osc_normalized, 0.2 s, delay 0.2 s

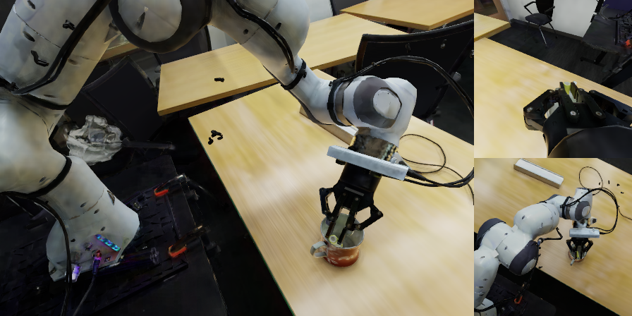R 470 -279 115, -71 -35 -61, -44 90 0, 22. Camera 240 -487 628, 20 72 -66, 89 -41 -18

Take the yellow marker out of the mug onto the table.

[-0.003, 0.002, 0.084, 0.000, 0.000, 0.000, 0.99]
